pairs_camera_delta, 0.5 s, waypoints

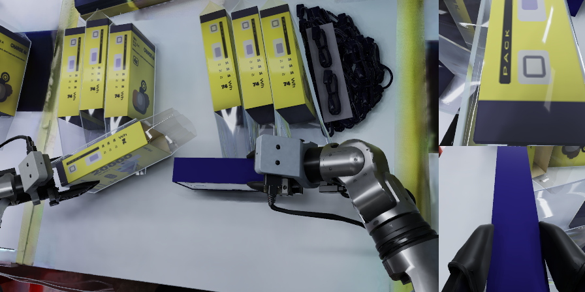R 50 37 636, -74 10 66, 7 -97 22, 38. L -236 46 761, 89 -23 39, 37 88 -31, 43. Camera 717, -27 -21 -94

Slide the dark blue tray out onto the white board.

R: position x=+1 y=-2 z=+0 rotation rx=+0.3 ry=+0.0 rz=+0.4 grip=-6 | L: position x=+0 y=+0 z=+0 rotation rx=+0.2 ry=+0.0 rz=+0.2 grip=-6
